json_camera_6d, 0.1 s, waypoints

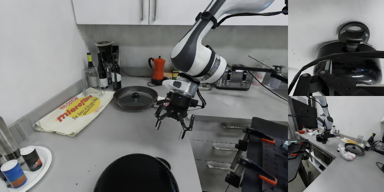R 91 148 527, -36 93 -7, 86 30 -41, 88. Camera 492, 1 -89 -45
{"arm": {"position": [0.091, 0.148, 0.527], "rotation": [0.365, 0.206, 0.908, 0.858, 0.305, -0.413], "gripper": 0.088}}

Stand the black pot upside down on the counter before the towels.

{"arm": {"position": [0.101, 0.131, 0.520], "rotation": [0.364, 0.205, 0.909, 0.861, 0.297, -0.412], "gripper": 0.088}}
